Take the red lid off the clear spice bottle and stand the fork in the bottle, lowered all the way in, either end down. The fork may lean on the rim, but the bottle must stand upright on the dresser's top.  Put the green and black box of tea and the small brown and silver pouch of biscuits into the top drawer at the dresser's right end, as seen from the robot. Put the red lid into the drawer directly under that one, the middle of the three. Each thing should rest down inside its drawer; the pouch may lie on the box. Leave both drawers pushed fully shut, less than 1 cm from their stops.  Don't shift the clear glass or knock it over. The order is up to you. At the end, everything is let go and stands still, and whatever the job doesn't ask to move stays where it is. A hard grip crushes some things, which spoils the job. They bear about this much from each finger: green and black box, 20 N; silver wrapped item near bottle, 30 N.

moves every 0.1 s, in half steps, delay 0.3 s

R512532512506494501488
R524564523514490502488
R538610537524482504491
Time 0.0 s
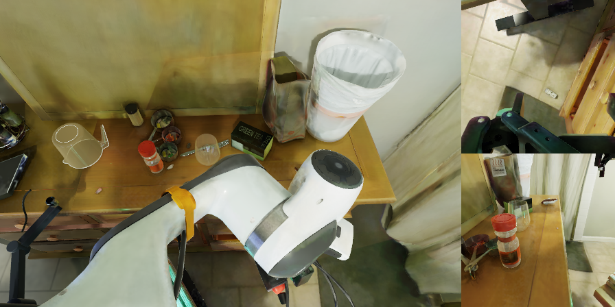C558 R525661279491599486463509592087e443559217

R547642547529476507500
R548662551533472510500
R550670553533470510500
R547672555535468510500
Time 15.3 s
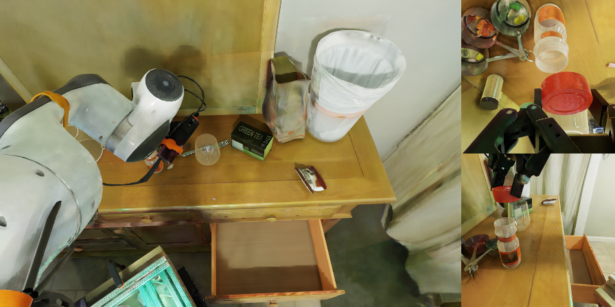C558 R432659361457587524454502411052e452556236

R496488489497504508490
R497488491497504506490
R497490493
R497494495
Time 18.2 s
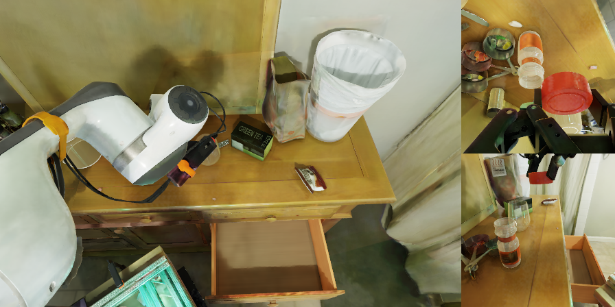C558 R448652341456586527441494420052e440560215

R636506359502524498490e438562426
R642516371502524500490
R643522379502524500490
R643540391502524502490
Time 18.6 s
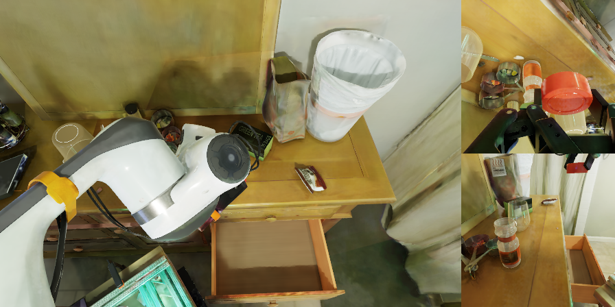C558 R467650321459584534429494430052e431567201

R643556403500524502490
R640578421499526504490
R641598437497526504490
R637622459497526504490
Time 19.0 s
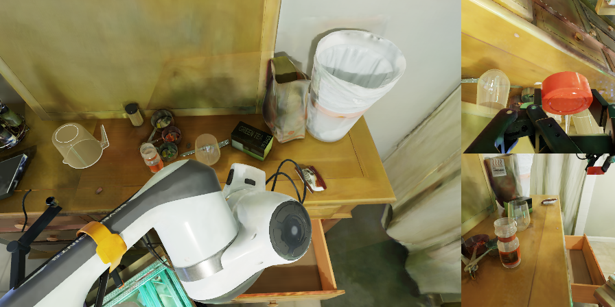C558 R487653307462583540420493441052e428570200

R633640472495526505490
R624654489495526507490
R617662502497526508490
R613666514497524508490
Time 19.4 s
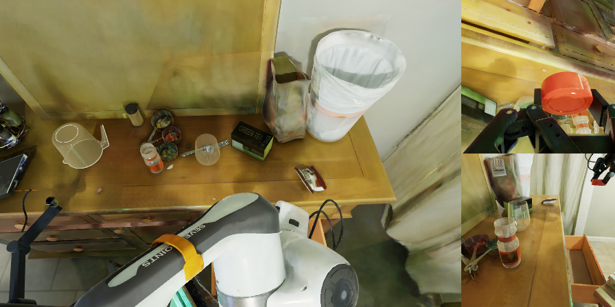C558 R507665298468583547411491455052e434564209

R612670524495524507490
R606676535495522505490
R600684542495520505490
R592690544493518505490
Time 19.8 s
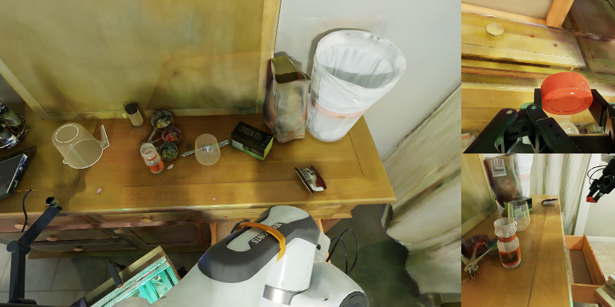C558 R523689297474581552405487473052e462556227

R587696546493518503490
R577700546494516501490
R567704548494514501490
R554706550494512501490
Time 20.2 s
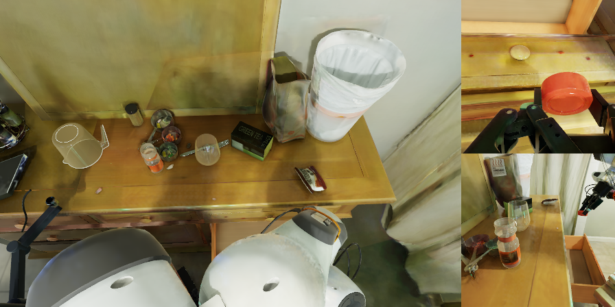C558 R535712303478581555402483487052e490562246

R544708550494510499490
R534708551496508499490
R524708549496506497490
R514710547494504497490
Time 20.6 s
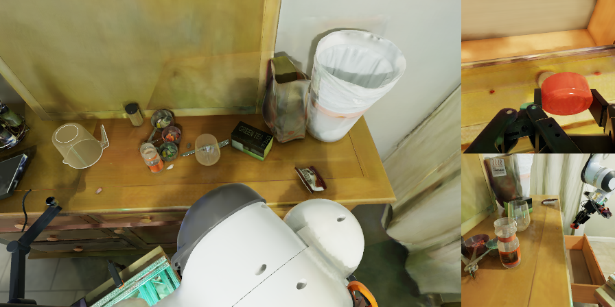C558 R542735308481581556402480496052e510576260

R506710546494502497490
R496708546495500495490
R488708545495498495490
R480708543495496495490e492696572
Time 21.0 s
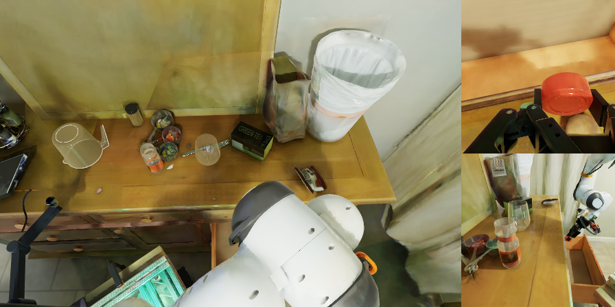C558 R544761315483580557402479502052e523599271

R476706543495496495490e472698568
R477694537495494493490
R480678531497494493490
R490646521499494494490
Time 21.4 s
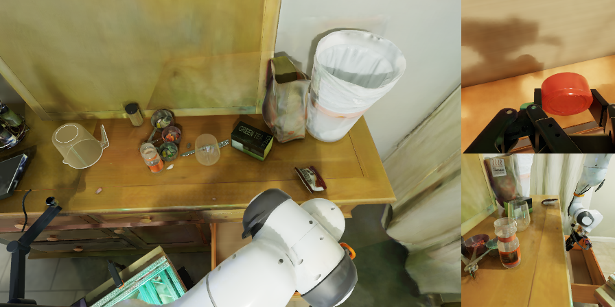C558 R542788321484581557403478504052e528623279

R503618509499496494490e458620521
R510590502e460594517
R510574500
R504550503
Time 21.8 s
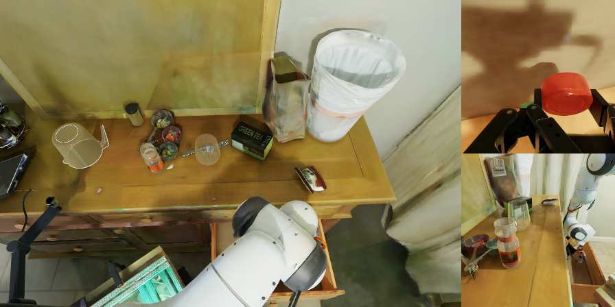C558 R538810326484581556402479503052e523645285

R500534502
R498522500
R496516497
R495514495
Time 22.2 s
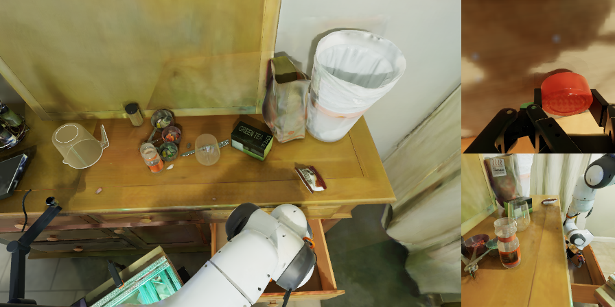C558 R539819326485582556402481502052e520655286

R493512495
R492508497
R496504497
hold
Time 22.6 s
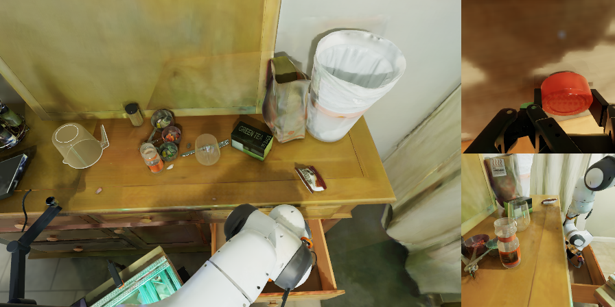C558 R539821326485582556402481502052e519657287

hold
hold
hold
R498502500500500502523
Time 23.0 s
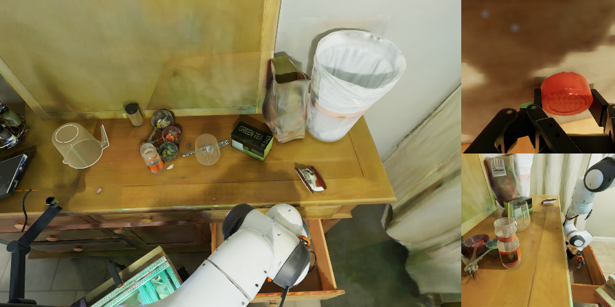C558 R539821326485582555402481502052e518657287

R498502500500500502523
R503476482500500500522
R508448465500500500513
R518406467502498502505e514402511
R521366471e516366513
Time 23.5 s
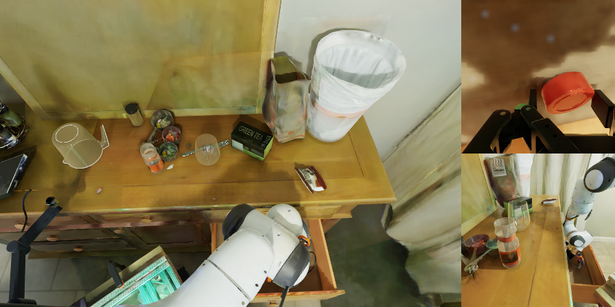C558 R539821326485582555402481502065e518657287

R527324486505496505500
R520296500507494509500
R514284476508492514500
R509282447507490516500
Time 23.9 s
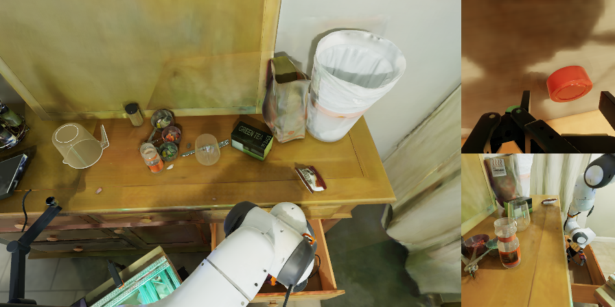C558 R543815322485581556402480502074e520650287

R504306397509490518500
R500328362511492518500
R497360333511494516500
R493384322511496516500
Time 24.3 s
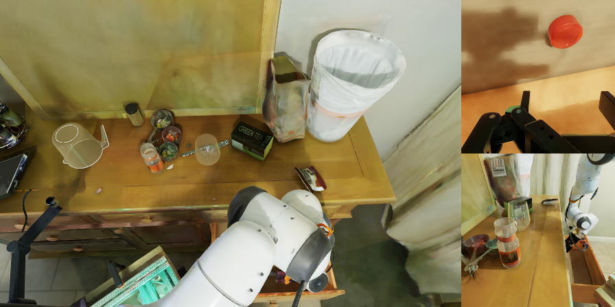C558 R550790321479579558403477497074e522630286

R489406319512494512500
R488422323514492511500
R488442327515490509500
R491456330517490509500
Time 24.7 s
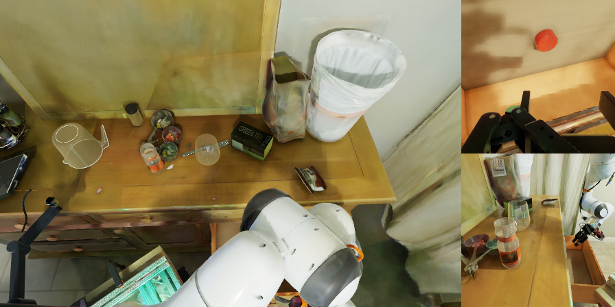C558 R553774297471575559405468494074e528616277

R493486340517490507500
R494514349517490509500
R496558384517488509500e557586394
R496592416517486509500e552614397
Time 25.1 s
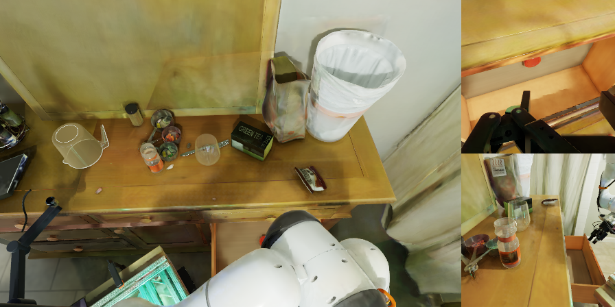C558 R553767269465571561408462490074e535615264

R496626467517486509500
R495646505517486507500
R495628542515488505500
R495602566513490504500e503602470
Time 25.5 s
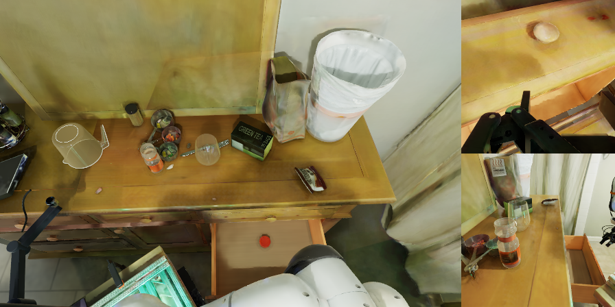C558 R553774250459566563411457487074e542625252

R501560575510492502500e501556482
R513528575506496499500
R520506572
R520494572
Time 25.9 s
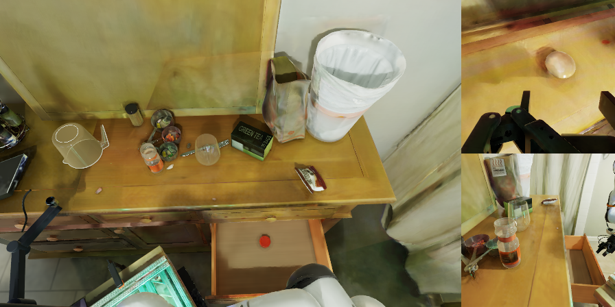C558 R549792254453560564413454480074e544642247

R513492600
R510490642
R507486678e490472543
R505484702e487474553
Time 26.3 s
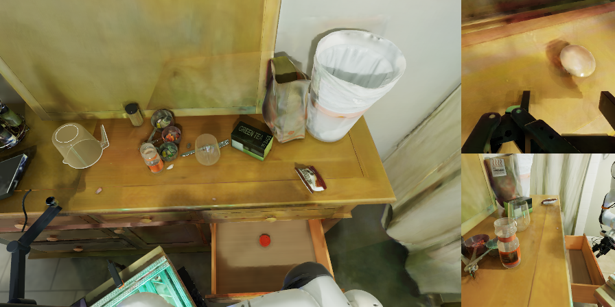C558 R550796264452559564414454478074e544646249

R504480710505502495500
R505478706505502497500
R506478698505502497500
R507480692
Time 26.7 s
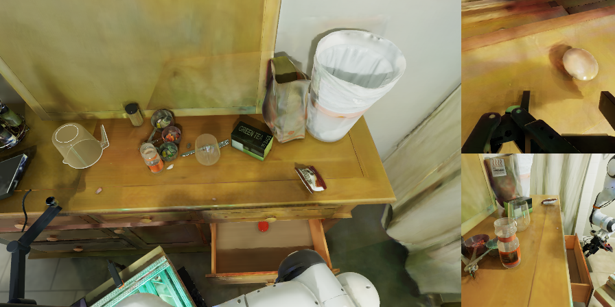C558 R549797284451560564414454478074e542645255

R508482684505502497500
R509484678505504495500
R510488650505504495500
R513492624505504495500
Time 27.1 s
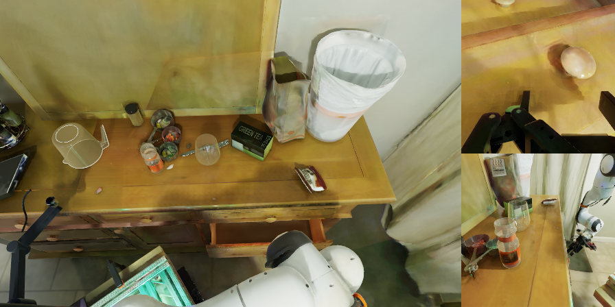C558 R548796314451560564414453477074e537646266

R514492596505504497500
R517494578503504496500
R519494554503504496500
R518496538503504496500
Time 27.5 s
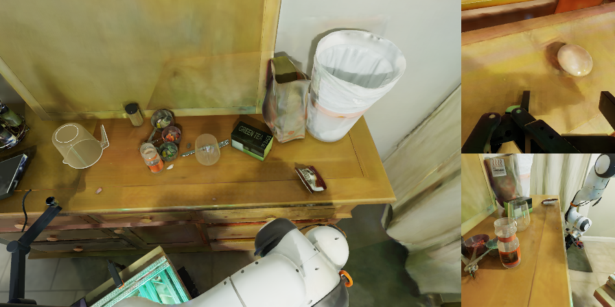C558 R547795333451559564414454477074e533647272

R520496528503504494500
R518494523503504494500
R518492523503504494500
R518490523503504494500
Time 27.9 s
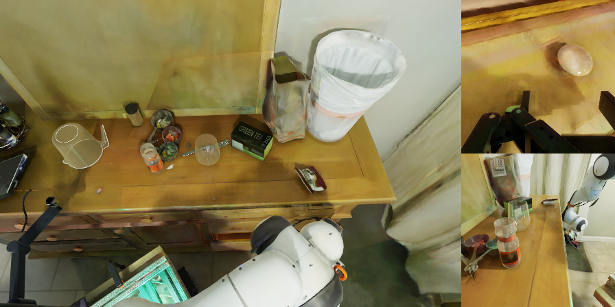C558 R547796337451559564415453477074e532649274

R516490523505504497500
R512488522
R510486522
R508486522
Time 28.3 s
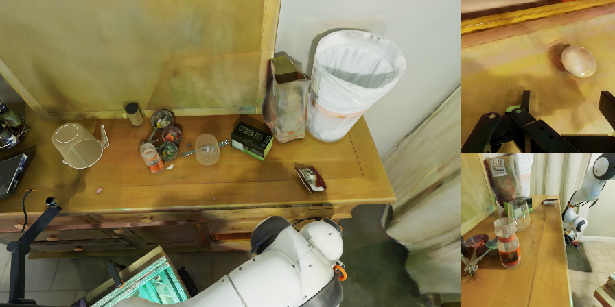C558 R548796337452560564414454478074e532649274

R509474495
R510462467
R502428440502504500500
R493396411497504504500
R472354406490506508500
R455322409486508512500
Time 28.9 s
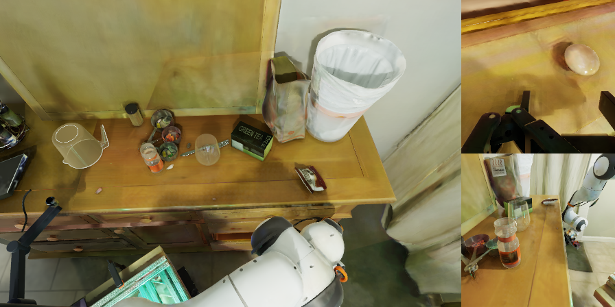C558 R549795336453560565413454479074e533647273

R439302418481510513500
R430294423477512516500
R428320437477510514500
R428350447478508512500e444328484
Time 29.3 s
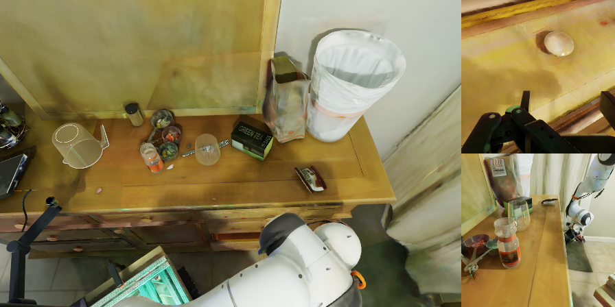C558 R549778329454561565414450486074e534629270

R430404480480506509500e452384496
R432448508483504507500
R442480520487500504500
R452500520491500503500
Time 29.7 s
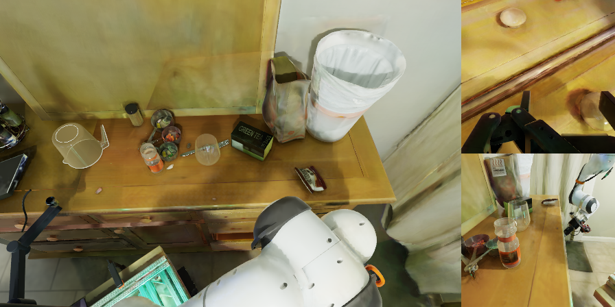C558 R544756327454562563417444494074e530609270

R469502503494500501500
R482502487
R489500482496502501460
R489498480496502501460
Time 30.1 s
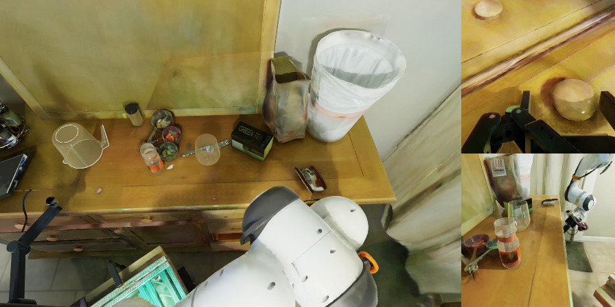C558 R537755333453564561418443496075e527604272

R489498482498502502460
R487496483498500502468
R497498449498500500476
R505500414496500497484
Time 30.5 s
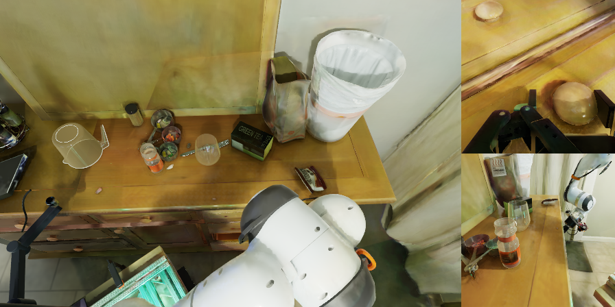C558 R537755333453564561418443497053e526604272

R506500359496500497484
R507500308496500499484
R509500272
R510500256
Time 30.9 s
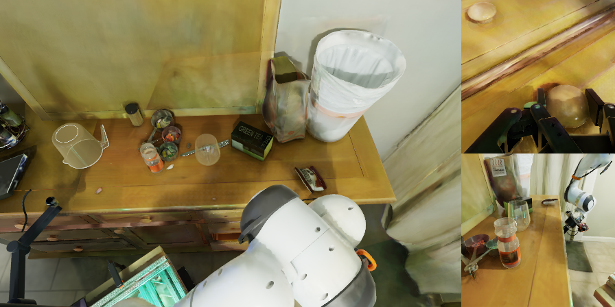C558 R536754332452563561419442496046e527603271

R509500262
R509500276
R507500321
R506500359e516488442
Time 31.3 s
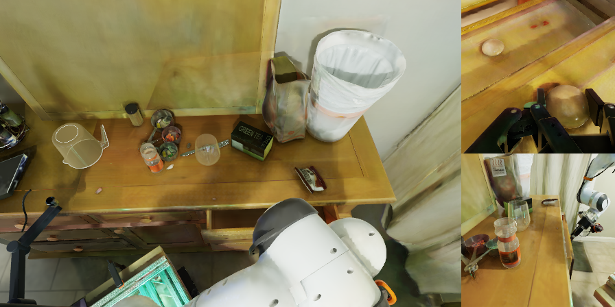C558 R537754304452563561419441496046e530600262

R506500395e510490457
R504500418
R505500426
R505500426
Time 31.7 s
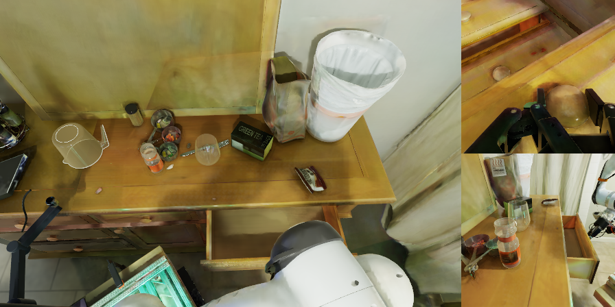C558 R537754285452563561419441496046e533599255

R503500434
R504500442
R503500446
R503500446
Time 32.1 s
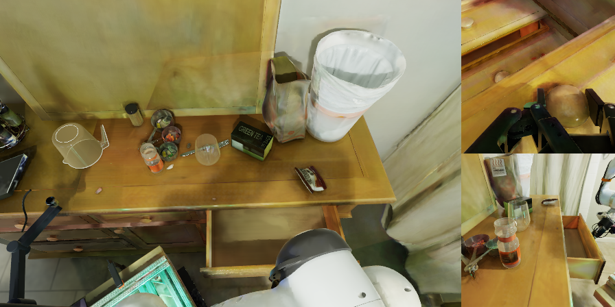C558 R537754280452563561419441497046e534599252

R503500446
R503500446
R503500446
R503500446
R503500446497500495529
R503500446497500495529
R517480426497500495528
R523458417498498498520
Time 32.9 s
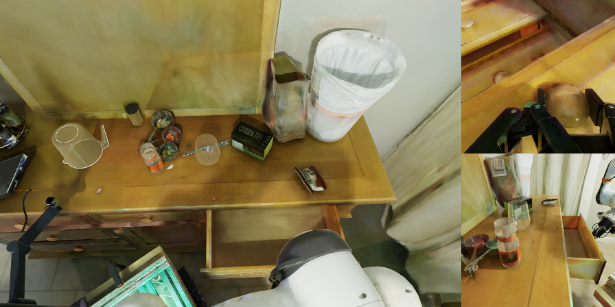C558 R537754280452563561419441497046e534599251

R532426433498504500523
R539398454500508502515
R538368503493520505512
R529348542486530508506
